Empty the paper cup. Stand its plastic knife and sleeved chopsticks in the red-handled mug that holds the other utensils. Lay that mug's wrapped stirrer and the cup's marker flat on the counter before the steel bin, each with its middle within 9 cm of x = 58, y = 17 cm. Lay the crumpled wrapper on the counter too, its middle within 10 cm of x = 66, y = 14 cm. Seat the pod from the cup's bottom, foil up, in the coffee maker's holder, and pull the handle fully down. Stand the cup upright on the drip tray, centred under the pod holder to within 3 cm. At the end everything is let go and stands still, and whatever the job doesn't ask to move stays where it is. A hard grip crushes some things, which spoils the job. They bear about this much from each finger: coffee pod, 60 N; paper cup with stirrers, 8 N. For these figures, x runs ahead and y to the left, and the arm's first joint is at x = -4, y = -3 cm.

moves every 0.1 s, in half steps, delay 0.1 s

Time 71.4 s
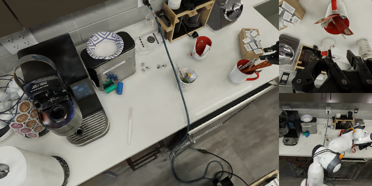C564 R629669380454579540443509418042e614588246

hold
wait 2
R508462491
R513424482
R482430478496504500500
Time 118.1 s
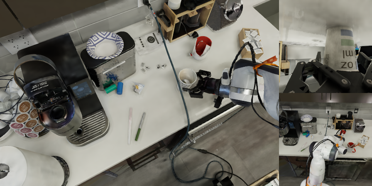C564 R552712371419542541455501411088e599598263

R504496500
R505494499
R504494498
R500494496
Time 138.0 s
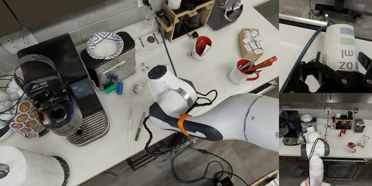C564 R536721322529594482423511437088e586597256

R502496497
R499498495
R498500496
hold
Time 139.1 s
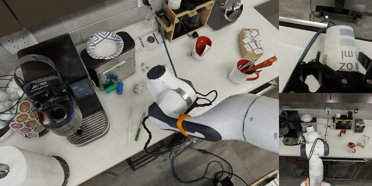C564 R537721322530594482422513438087e585597256

R500500500500500500490
hold
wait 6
R500496500496500500500
R500490500491500499500
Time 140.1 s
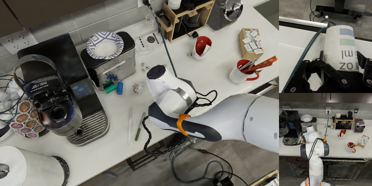C564 R537721322531593482422513438076e585597256

R496488502485498498500
R493486505479498500500
R490488506474498501500
R486490504470498504500
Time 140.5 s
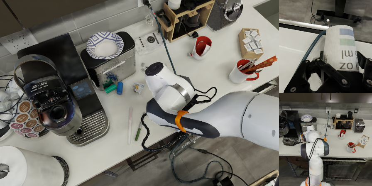C564 R538719322534591477423513437076e584599258

R484492504467498504500
R483492506467498504500
R481496505474498506500
R480498502483500506500
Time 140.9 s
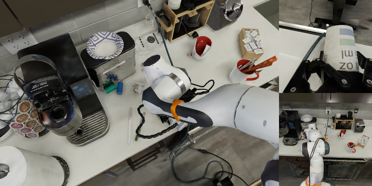C564 R538717323536587466424507436076e582603263

R481500501489500507500
R484496496493500508500
R485496494493500508500
R485494494493500508500
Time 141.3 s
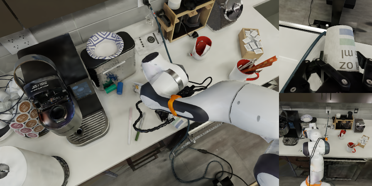C564 R537718324536586463424504435076e581606265

R489496496494500506500
R494498499
hold
hold
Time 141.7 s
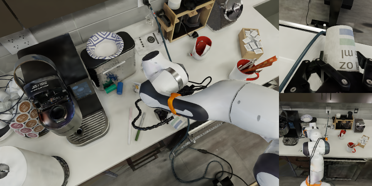C564 R536717323534586461424501435076e581606266

hold
hold
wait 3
R500498500499500497500
R500496500498500496500
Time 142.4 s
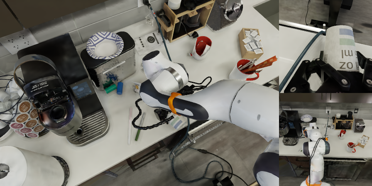C564 R536717323534585460424500435076e581607266

hold
R498498503496500495500
R498500503496500495500
R498500503496500495500
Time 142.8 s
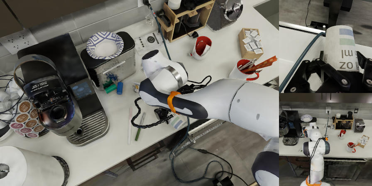C564 R536716323535584459424500435076e581607267

R495502504496500495500
R495500504497500494500
R495500504497500494500
R495500504497500494500
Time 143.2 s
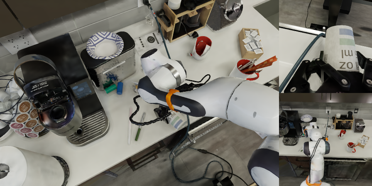C564 R536716323536582456424499436076e580609268

R495500504499500495500
R495500504499500495500
R495500504499500495500
R495498504497500494500
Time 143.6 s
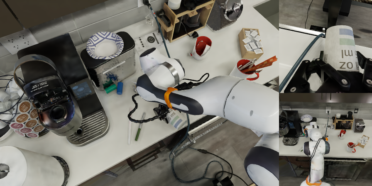C564 R536716323537581454423498436076e579611270

R495498504498500492500
R497500505498500492500
R500500507500500493500
R502500508500500493500
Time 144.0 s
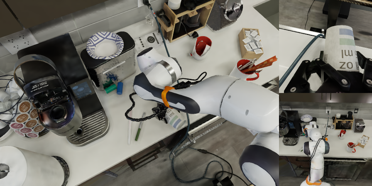C564 R535715322538579452424498435076e578613271

R504500509500500493500
R507498508498500492500
R505498507498500492500
R503498506498500492500
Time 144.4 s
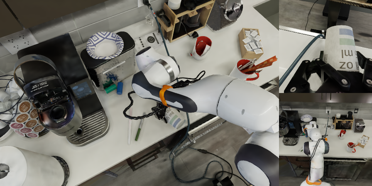C564 R535715323540577450424498436076e576616272

R501498505500500493500
R501498505499500495500
R503498506499500495500
R503498506497500494500
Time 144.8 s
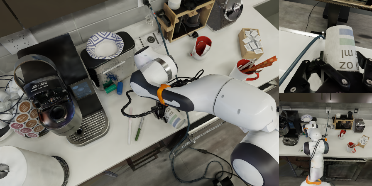C564 R535715323542575449423499436076e575618273

R503498506497500494500
R501500505497500494500
R499500506497500494500
R499498506499498495500
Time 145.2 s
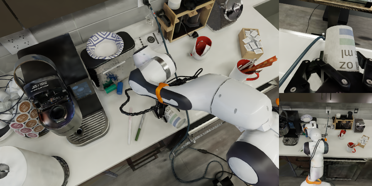C564 R535714323543573447423499436076e574621274

R499498506499498495500
R500498504498498496500
R500498504496500495500
R501498505496500495500
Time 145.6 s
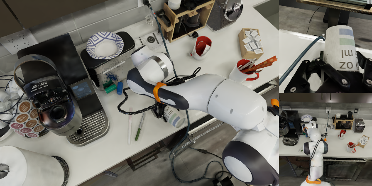C564 R534714323545571445423500436076e572624275

R501498505
R500500507498500496500
R500498504496500495500
R500498504
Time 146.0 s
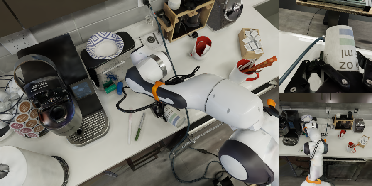C564 R535714324546568444423500436076e571626276

R499500506
R500502504
hold
hold
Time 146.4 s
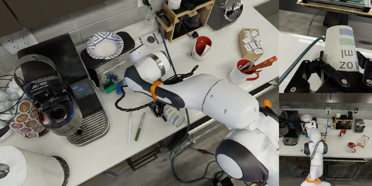C564 R534714324547567443423500436076e570629277

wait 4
R507496492
R512494486
R521492475498498499500
R531490462
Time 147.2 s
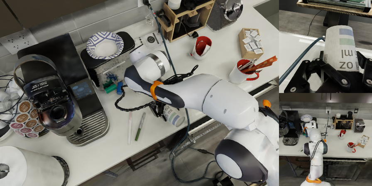C564 R535714324547567443423500436076e570628277

R541482452503498502500
R548474444509500508500
R546464439521500516500
R546456432527502525500
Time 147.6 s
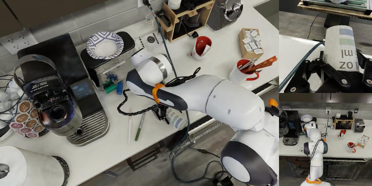C564 R538713320548567444424501435076e573622274

R510460425536502530500
R477466420538504534500
R447478419541506533500
R429486423542508531500
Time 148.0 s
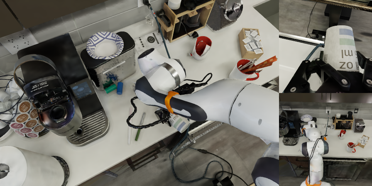C564 R536708316539581457424502435076e580605263

R444494436532508525500
R442498444532508525500
R437500450533508526500
R446500458528508523500
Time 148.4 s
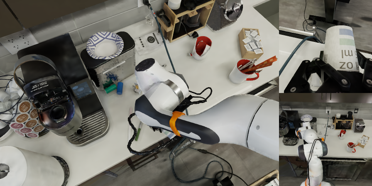C564 R525706310528592472423504436076e583595251

R440496452528508523500
R433494452532510525500
R445494459527510522500
R441492457530508524500
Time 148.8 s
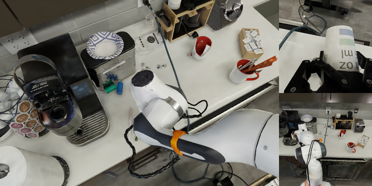C564 R514706307518597485422505438076e585591245

R436492459533508526500
R449494464529508521500
R448494461532506521500
R443492463535506523500
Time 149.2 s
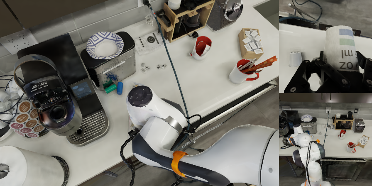C564 R502705303507600498420505441076e585589239

R455494470530506520500
R448494466531506522500
R443492467534506524500
R454494471529506521500
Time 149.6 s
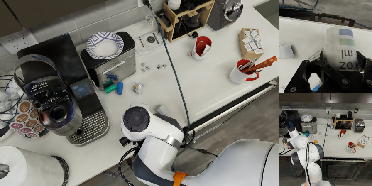C564 R492704300498599514418506443076e585588235

R446494465529506521500
R440492463532506525500
R451492469527506522500
R442496464528504523500
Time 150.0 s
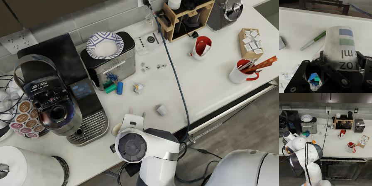C564 R481702298488595530416507446076e584588234

R435498465529504526500
R442502472524504523500
R434506467523504525500
R423504470525504526500
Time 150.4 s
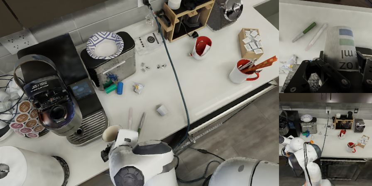C564 R473701294481588544415508448076e583588233

R432502475521502524500
R422504471521502524500
R417504471526502524500
R431504476521504519500
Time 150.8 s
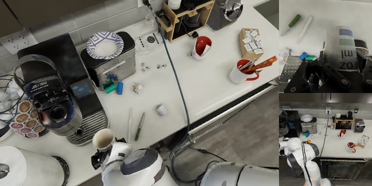C564 R463700291472578556414505450076e578590233

R428504473523504520500
R429504475521504519500
R432504477521502519500
R451510481514502512500
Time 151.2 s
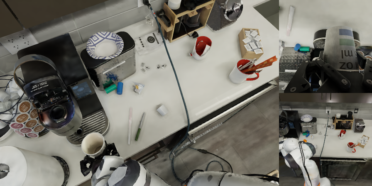C564 R451698288466565568412504452076e571593233

R460512482512500511500
R467512486510500510500
R469510485510500510500
R472512484508500507500
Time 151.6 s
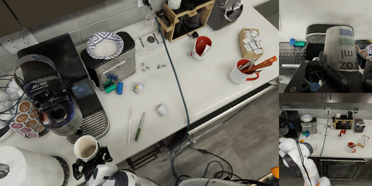C564 R445697286463557573412502453076e567596232

R477512484506500506500
R478512485504500505500
R483512486504500505500
R483514486504500505500
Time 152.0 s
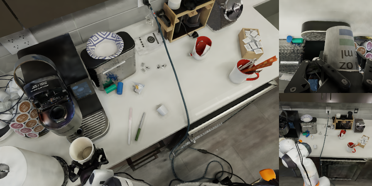C564 R441697285461551577411502454076e563598232

R486514485504498505500
R491516488
R497516489
R501516491
